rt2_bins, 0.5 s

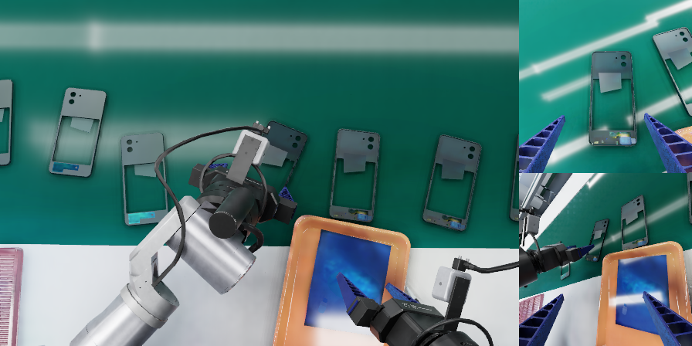R 276 -154 136, 72 43 -55, -4 -76 -65, 103. L 459 11 46, 58 -24 -78, -38 -93 0, 103. Camera 138 0 1107, 30 0 -95, 1 -100 0

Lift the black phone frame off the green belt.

0 129 131 130 136 129 127 0 136 119 121 129 131 125 0
